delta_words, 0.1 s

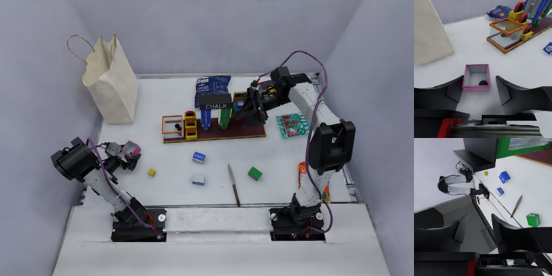R 126 705 475, -88 46 -10, 46 89 2, 59. L -345 922 459, 51 12 85, 86 0 -52, 77. Camera 954, 0 87 49, 100 0 0

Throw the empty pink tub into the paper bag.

R right 0 close 1 L left 3 down 2 away 8 tipnear 1 ccw 2 tipleft 1 open 1
